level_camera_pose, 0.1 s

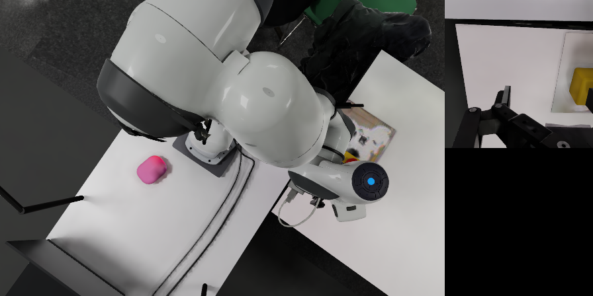R 311 809 -56, 14 99 -9, 57 0 82, 88. Camera 954, 0 100 7, 100 0 0
R578702236514599491557500582088

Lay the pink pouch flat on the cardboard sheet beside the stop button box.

R567702231514599490556500583088
